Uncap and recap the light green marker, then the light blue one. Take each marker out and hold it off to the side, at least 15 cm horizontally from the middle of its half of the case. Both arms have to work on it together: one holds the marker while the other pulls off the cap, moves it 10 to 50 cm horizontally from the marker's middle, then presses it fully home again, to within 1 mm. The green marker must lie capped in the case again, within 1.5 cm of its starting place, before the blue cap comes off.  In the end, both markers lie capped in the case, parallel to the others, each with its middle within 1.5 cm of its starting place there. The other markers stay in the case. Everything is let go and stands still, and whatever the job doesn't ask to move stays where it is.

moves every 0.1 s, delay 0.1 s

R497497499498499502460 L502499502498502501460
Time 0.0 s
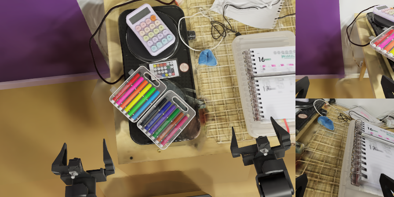C577 R571698279490537593594473521099e607719174 L460696268491535593600499509099e459723158

R495495498496499504460 L503498503495503502460
R488487496492497508460 L507494507491506503460
R481477495491495512464 L510486512489510505460
R479468497492495513480 L511482515489511507464
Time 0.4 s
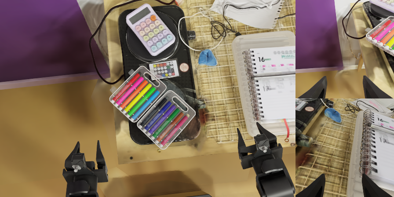C577 R566698277481548585594485529037e606719177 L464696269499548588600502500034e456721165

R482471495490496513493 L509485515488510507479
R482471496490496513500 L511490515487511506500
R481471496490495513500 L510492515486511506500
R481472496490495513500e496491533 L509494515486510506500
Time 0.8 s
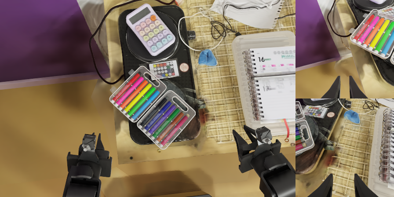C577 R558691274466560573592507537029e602718189 L470691273508564577598508483012e445713181

R481473495490496513500e510485534 L509495516486510506500e437452541
R479476493490494511500 L509501515485510506500e414431540
R481477493490493509500 L495506513485510516500
R484482493490493508500e540465536 L503506514485509510500
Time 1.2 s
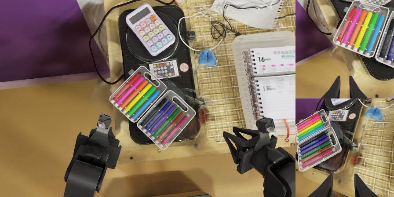C577 R550683272449563559586534538029e605712201 L474689277514578561594510466012e427695197

R482486493490493508500 L513507514485510507500e476440538
R481492492488494509500 L504506515485509509500
R480493492487494511500e503488517 L498505517486508509500
R480494494487494511500 L503505516485508507500
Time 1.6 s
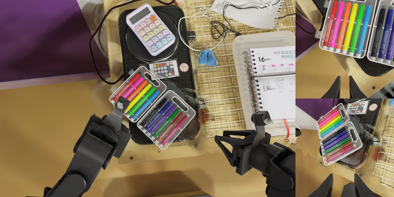C577 R541678268434562542575553539029e612704210 L483691281517590540585507448012e419673211

R483496496487495510500 L504506516485508508500e503447531
R482497497485496511500e494495511 L503503518486508508500
R480494497486495512500e492496511 L502503519487507508500
R481494498487495511500 L507508517488505505500e519465526
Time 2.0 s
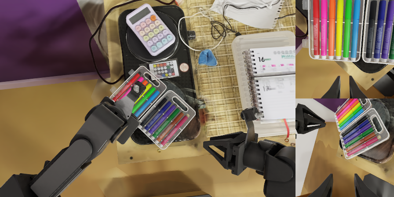C577 R534676265422557526563570534029e609703214 L487692284514597518576501434012e422656222

R480496497485495512500 L507510518491504505500e521472523
R479495496485495513500e487501506 L504512516496501504500
R481494498485496512500e492498506 L503514515
R485496499486496509500 L502510508
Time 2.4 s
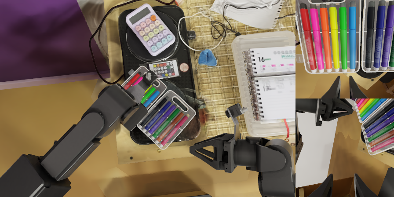C577 R526674261412546509547585523029e604704216 L490696289510599510572500431012e428648229

R484497498487495510500 L500506505e503482505
R486496499490497508500 L498503503e501476504
R491498501491498507500e502497503 L491499505501499503500
R493499500492498506500e509494504 L492496506
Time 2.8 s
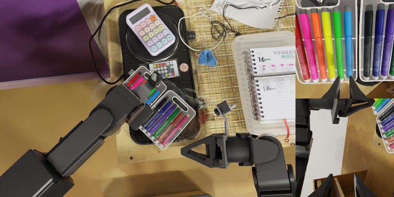C577 R519671259406533497532594514029e600704217 L493698290510599510571500430012e430643231

R498504503493499502500 L492500503e499483501
R496502503494499502500 L493499503e500477502
R495500501494499503500e505495504 L491499503501500504500
R493499500494498504500e507494505 L499498502
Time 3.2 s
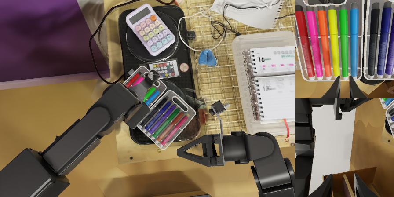C577 R518672259405529494529595508029e601704217 L490698290509599509572500431012e429639231

R495501501495498502500 L502502500
R499503504495499500500 L503501499e504479503
R500502503 L502501499e504480503
R501501503e507495503 L495498502501500503500
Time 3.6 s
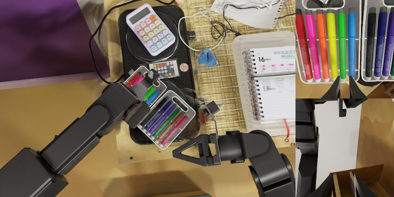C577 R516671258404526490526597504029e601703218 L490698291508599510572501431012e430637232

R501500502e506496503 L503500499
R502502503 L502501499
R502502503 L502501499
R502502503
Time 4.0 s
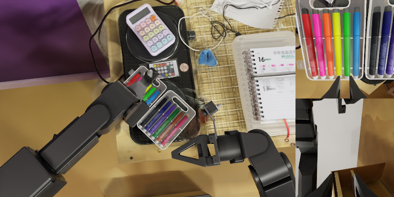C577 R515671258404525488524597503029e602703218 L491697291510599510573500431012e430634232

R502501502 L500501499
hold
hold
hold
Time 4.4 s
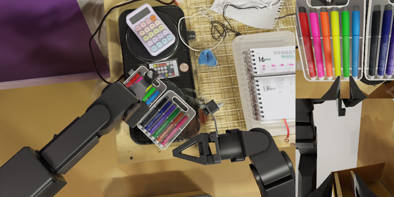C577 R516671259404525489525597503029e602702219 L491698290510599509573499431012e430634232

hold
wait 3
L502503500
L503506500
L503508499
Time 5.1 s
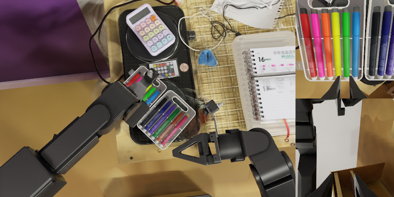C577 R516671259404526489525597503029e602702219 L491698291510599510573500431012e430634232

L503508499e506493504
L504508500e508491505
L502506503
L504503505
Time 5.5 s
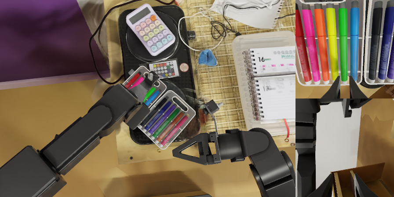C577 R516671259404526489525597503029e602702219 L491701290510599509573499431012e431632233

L503503504
L502503502
L501503501
L502503500
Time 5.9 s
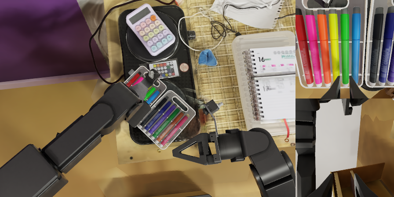C577 R516671259404526489525597503029e602702219 L492701291510599510573499432012e432632233

L502503500
L502503500
L502501500
hold
hold
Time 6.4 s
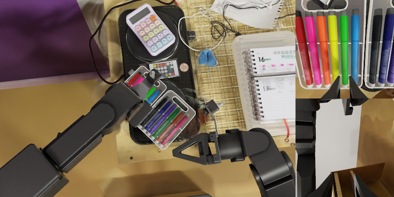C577 R516671259404526489525597503029e602702219 L492701291510599510573500431012e433632233

hold
L501503500
L502506500
L502505500
L502507499
L501510500e506498503
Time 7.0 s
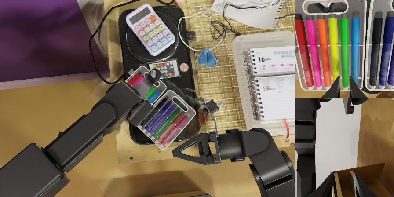C577 R516671259404526489525597503029e602702219 L493701292510599511573500431012e433632234

L501509499e506497503
L499505498
hold
L500498501
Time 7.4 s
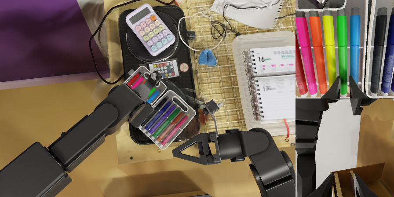C577 R516671259404526489525597503029e602702219 L493705291510599510573500432012e435633234

L500498501
L500498501
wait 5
L500501500
L501502500
L501502500
L501502499
L500502499
L500502499
L500502499
L500502499
L500502499
L500502499
hold
hold
L501502501
L501503503
L501503504
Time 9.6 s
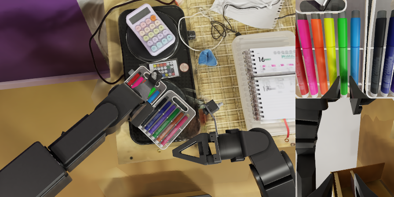C577 R516671259404526489525597503029e602702219 L493705292510599510573500432012e435632235

L499502503
L499504503
L500507503
L501507502
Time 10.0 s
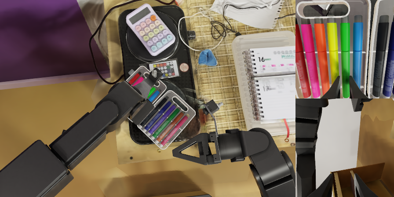C577 R516671259404526489525597503029e602702219 L494705294510599511573500432012e436632235

L501506500e505499502
L499506499e503499502
L498505499
L497503499
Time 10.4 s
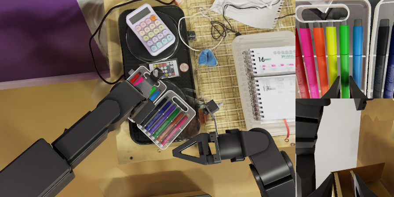C577 R516671259404526489525597503029e602702219 L494706294510599510573500432012e437632236

L499502500
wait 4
L500503499
L499505499
L499504500
Re505498500 L499504499
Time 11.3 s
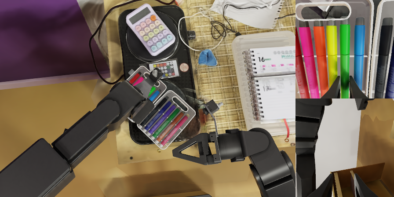C577 R516671259404526489525597503029e603702219 L494707294510599511573500431012e437632236

Re505498500 L499504499499500501495
L499502500499500501495
hold
hold
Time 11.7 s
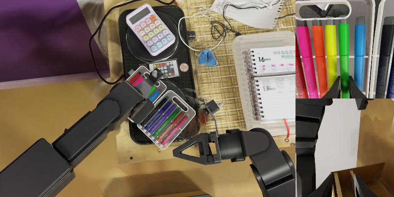C577 R516671259404526489526597502029e604702219 L494707294510599510573500432011e437633236

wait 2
L501500501
L501495502
L502490503
Re508495501 L503478505
Re510495502 L504468505
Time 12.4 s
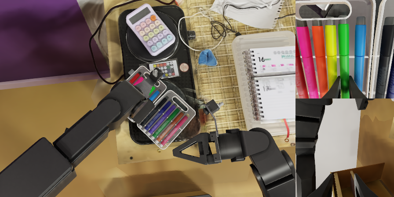C577 R515671258404524489524597502029e604701219 L494707293508599508573499432011e438631236

R503503502 L503460502503503498500
R502502502 L503457497504506497500
L497465480503512495500
L490474470504516494500
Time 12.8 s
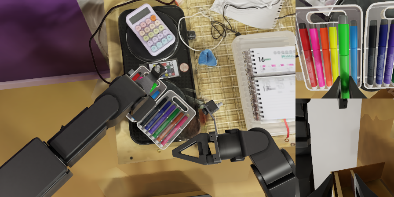C577 R515671258404526489526597502029e605700220 L494696292511599509567499426011e434627233

L486479464504517493500
L489479463504518493500
L496482476504513496500
Re506497500 L495482476504512496500
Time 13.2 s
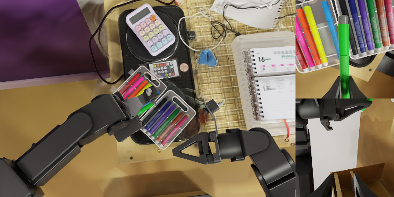C577 R516671259404526489526597502029e606700220 L488692280521598508552496414011e422625225

Re506497501 L495480470504517494500
L493482476504512496500
R495498501 L490482479504510496500
R490499500 L494481471504516494500
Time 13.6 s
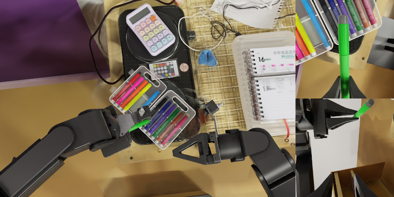C577 R516672259404526489526597502029e607699220 L486688271528596506535496406011e414624219

R491500499 L494483476504511495500
R484501499 L490484480504508496500
R479502499 L496484478504512496500
R477501498 L496483477504512496500
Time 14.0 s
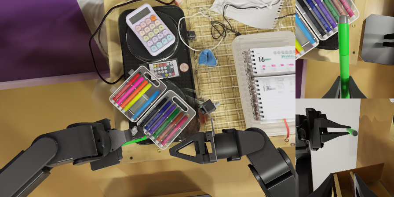C577 R512673259404527490527596502029e605700221 L483685262535594503519496402011e409623213

R480501498 L495486485504507497500
R482501499 L497488491503504498500
R483500499 L500490492502504499500
R485499498 L500490494502503499500
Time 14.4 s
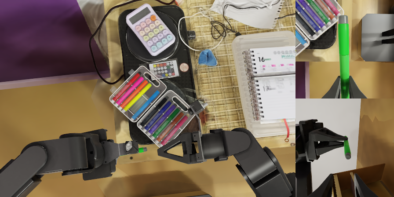C577 R506674259404527489527596501029e600700222 L482684258537593502513497401011e406623210

R488499499 L500490494503503499500
R491499499 L500490496503502499500
R490499499 L500491496
R489499499 L501491497
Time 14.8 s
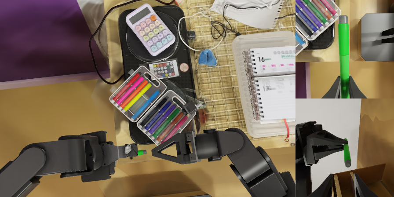C577 R504675259404527489527596501029e598701222 L481683257538593502511498401011e406623209

R488499498 L501491497
R491498498 L501491497
R494498499 L501491497
R495498499 L500493498
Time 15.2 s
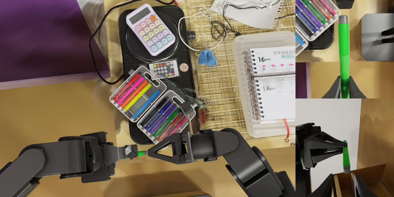C577 R502675259404527489527596502029e597701223 L481682257538593503511498401011e405623209

R495498499 L500497499
R495497499
R496497499
R497498499
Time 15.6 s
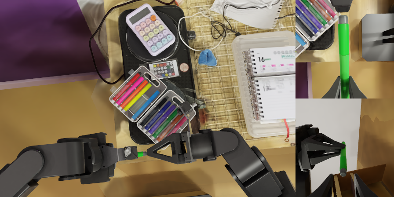C577 R501675259404526489526596502029e596701223 L482681257538592503510499401011e405622208

hold
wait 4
R493502499
R486505497
R481506495
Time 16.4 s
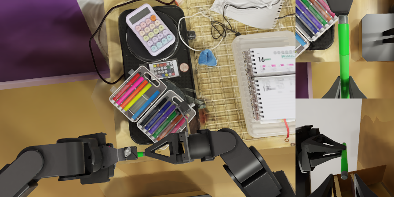C577 R499675259404526489526597502029e595701223 L481681257538592503510499401011e405622208

R483507497
R490507499
R495505499
R499504500500500499471
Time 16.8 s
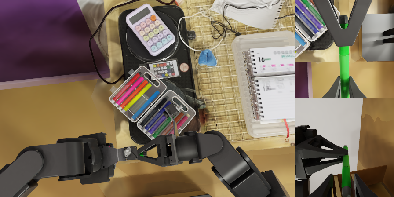C577 R493676258404525489525597502029e591701224 L481681257538592503510499401011e405622208

R499503500500500500471
R500503500500500500484
R500502499500500500491
R501502499499500500491
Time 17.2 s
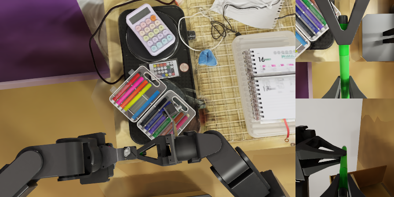C577 R493676258404526488526597503010e591701224 L481681257538592504510500401011e405622208

R500502499499500500491
R501501500
hold
R505499501
R508497501
R520495502
R531491504
R542489505
R546488504503503499491
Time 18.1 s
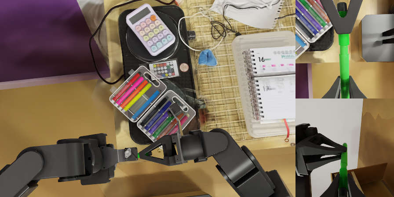C577 R501675259404526487526597502010e595701223 L482681256539592503509500400011e405622208

R536489500
R532489496
R533491495
R516496497
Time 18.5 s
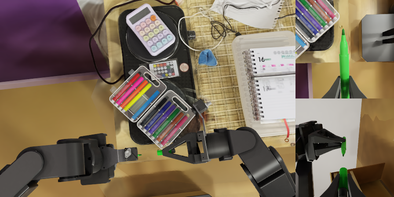C577 R512671259404526488526597503010e603699222 L482681256539592503509500400011e405622208

R496501499
R483502497
R481503497
R486504500
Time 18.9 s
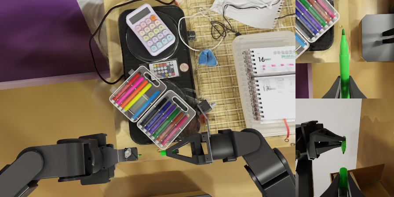C577 R509672258404526489526597503010e603700221 L482681256539592503509500400011e405622208

R491505502
R492504501
R492503501
R492502501
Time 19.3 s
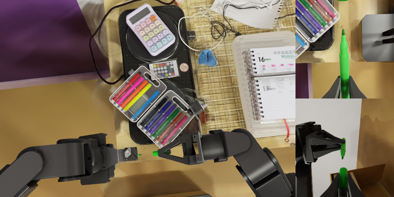C577 R506673259404526489526597502010e600700222 L482681257539592503510500400011e405622208

R492502501
R493501501
R496500501
R499500502
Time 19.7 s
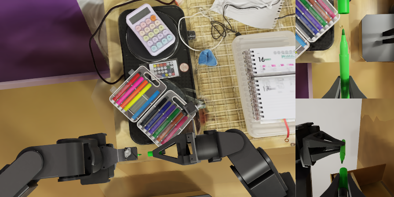C577 R504674258404526489526597502010e598701222 L482681257539592503510500400011e405622208

R500499502
Re497501500
hold
R499497501
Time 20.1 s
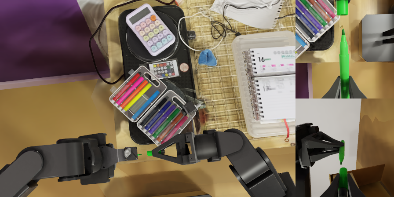C577 R503674259404526489526596503010e598701222 L482681257539592503510500400011e405622208

R501499501
R502500502
R502500502
R502500502
R501499501
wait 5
R499500500500499501491
R497500499
R495501499
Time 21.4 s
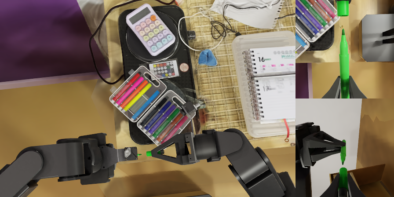C577 R503674259404526489526597503010e597701222 L482681257539592503510500400011e405622208

R493501498
R494501497
R495501497
R497501498
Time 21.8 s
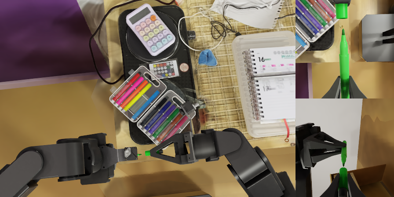C577 R503674259404526489525597503010e597701222 L482681257539592503510500400011e405622208

R497501498
R496501498
R496502498
R497501498
R498501498
R499502498
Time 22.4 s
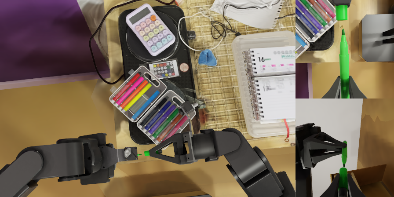C577 R502674259404526489525597503010e596701222 L482681257539592503510500400011e405622208

R499501498
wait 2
R498501499
R496501499
R493501498
R491502499
R489504499
R489505499
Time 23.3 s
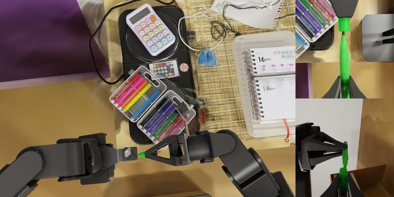C577 R498675258404525489525597503010e594702223 L482681257539592503510500400011e405622208

R492504499
R493502499
R493502499
R492503499
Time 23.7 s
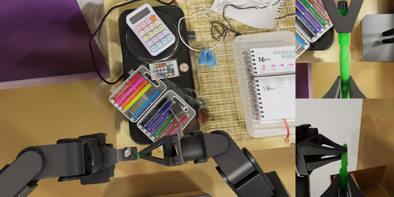C577 R496676258404526489526597503010e592702223 L482681257539592504510500400011e405622208

R493502499
R493502499
R491502498
R492501498
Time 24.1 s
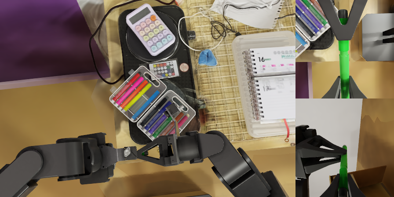C577 R493676258404526489526597503010e590702223 L481681257538592504510500401011e405622208

R495500498
R498499498 L502500499
R498500498
R498500498
R498499498
R498499498
R498500499
R498500499
R499499499
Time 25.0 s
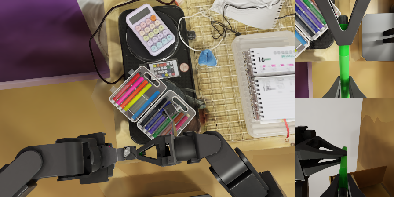C577 R493677258404526489526597503010e589702223 L481681257538593504510500401011e405622208

R499499498
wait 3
R499499499500499501521
R499499499500499501521
R499499500500500500518
R505502503
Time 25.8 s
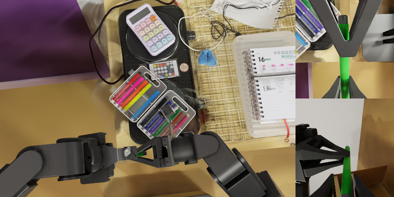C577 R491676257404524487524597504029e588702223 L482681257539592504510500400011e405622208

R506502504
R504501503
R504501503
R508500503
R511499503
R522494503
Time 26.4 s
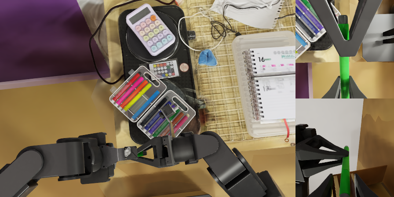C577 R492676257404525488525597503030e589702223 L482681257539592504510500400011e405622208

R533489503 L500500501
R530488503
R530488501 L501503506499496502500
R532487496 L503505511498493503500
